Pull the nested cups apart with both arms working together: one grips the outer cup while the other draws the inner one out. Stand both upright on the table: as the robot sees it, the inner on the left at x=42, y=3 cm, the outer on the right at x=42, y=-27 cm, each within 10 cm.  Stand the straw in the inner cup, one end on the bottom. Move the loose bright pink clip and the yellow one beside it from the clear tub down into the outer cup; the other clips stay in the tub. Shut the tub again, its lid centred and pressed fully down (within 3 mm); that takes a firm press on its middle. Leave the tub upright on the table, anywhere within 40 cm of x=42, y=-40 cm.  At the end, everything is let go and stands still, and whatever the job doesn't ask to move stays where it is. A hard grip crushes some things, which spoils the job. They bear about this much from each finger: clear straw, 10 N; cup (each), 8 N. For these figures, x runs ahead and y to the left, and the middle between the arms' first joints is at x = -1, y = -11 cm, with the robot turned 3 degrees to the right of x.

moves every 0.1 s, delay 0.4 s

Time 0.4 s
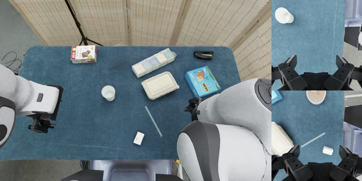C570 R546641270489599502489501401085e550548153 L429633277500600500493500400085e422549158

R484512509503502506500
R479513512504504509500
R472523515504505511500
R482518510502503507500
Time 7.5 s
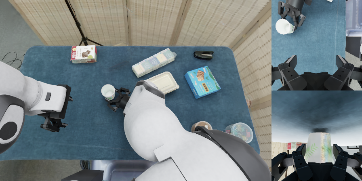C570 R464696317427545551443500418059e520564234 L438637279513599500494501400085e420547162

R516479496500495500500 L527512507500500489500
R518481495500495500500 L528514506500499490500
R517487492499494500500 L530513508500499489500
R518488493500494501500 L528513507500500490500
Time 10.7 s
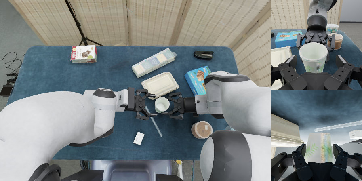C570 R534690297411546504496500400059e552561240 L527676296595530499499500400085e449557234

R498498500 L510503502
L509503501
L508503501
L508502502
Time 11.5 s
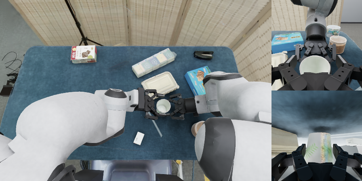C570 R536696297411545500500499400059e553566245 L537678296595530499499500400085e453559236

hold
hold
hold
L506505502502499500500
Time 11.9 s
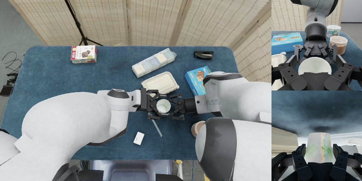C570 R536696297411545500500499400059e553566245 L539678296595530499499500400085e454560236

L512509503503499500500
L514511501
L511509500
L503504502500500500481
L501501501500500500481
L500500500500500500485
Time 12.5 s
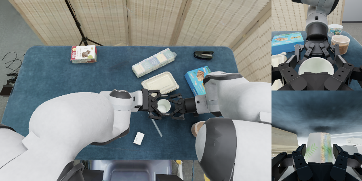C570 R536696297411545500500499400059e553566245 L542680297595530500500502400085e456561237

L500500500500500500494
hold
hold
hold
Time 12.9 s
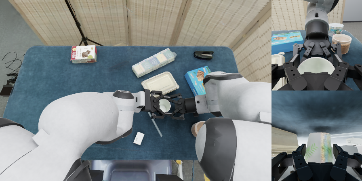C570 R536696297411545500500499400059e553566245 L543682297595530501500502400069e457563238

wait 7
L500501500
L500497500
L500493500
L500483499
L499477498
L499468498
L499464498
L500457498
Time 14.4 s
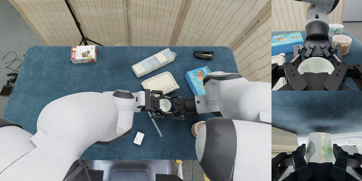C570 R536696297411545500500499400059e553566245 L544680297595530501500502400067e456562237

L499455497
L499473497
L499494497
L500507498
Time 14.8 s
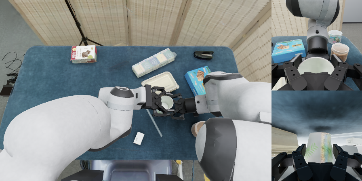C570 R536696297411545500500499400059e553566245 L544667297595530501500503400067e452555231

L501502500
L501497501
hold
hold
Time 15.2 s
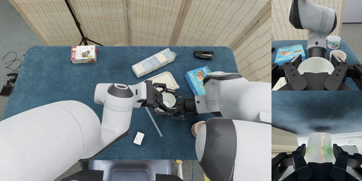C570 R536696297411545500500499400059e553566245 L543658296595531501500502400067e447551224

hold
hold
hold
hold
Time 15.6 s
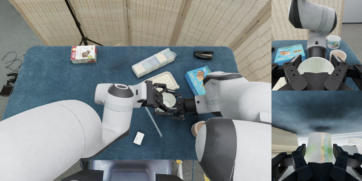C570 R536696297411545500500499400059e553566245 L543658296595530501500502400067e447551225

L485499499
L470498499
L465498498
L467500498
L470504497500502501500
L470503497
L468505498500507500500
L469509496500512500500
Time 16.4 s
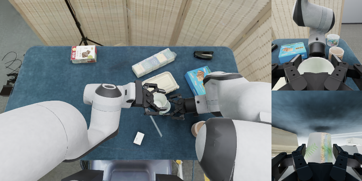C570 R536696297411545500500499400059e553566245 L532657296595530501501502400067e443549223

L476510500500510500500
L477511502500509500500
L476513497500511500500
L476512499499510500500
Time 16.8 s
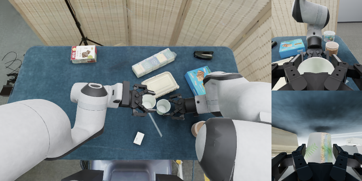C570 R536696297411545500500499400059e553566245 L520659294595531495494502400067e439548223

L472512502499508500500
L474512498500509501500
L468515498500510500500
L478510501500506499500
